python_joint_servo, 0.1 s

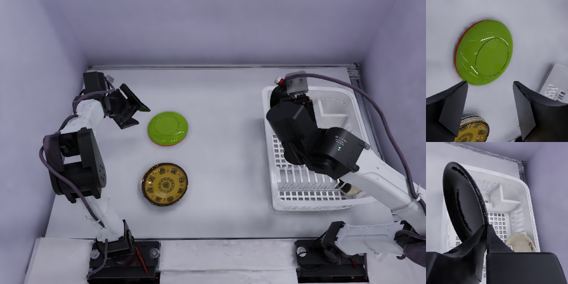R joints 54 70 79 -48 61 11, 275 -174 352, 93 -21 -32, -7 -92 39, 5. L joints 10 106 76 -28 27 -33, 438 290 119, 55 -36 -75, 39 -69 61, 58. Camera -161 48 968, 50 -1 -87, -1 -100 0
right.servo_j([0.935, 1.215, 1.385, -0.845, 1.062, 0.184])
right.gripper.move(0.005)
left.servo_j([0.180, 1.846, 1.333, -0.488, 0.478, -0.584])
left.gripper.move(0.058)

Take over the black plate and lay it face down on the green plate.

right.servo_j([0.999, 1.277, 1.308, -0.540, 1.149, 0.044])
right.gripper.move(0.000)
left.servo_j([0.148, 1.855, 1.503, -0.772, 0.556, -0.698])
left.gripper.move(0.057)
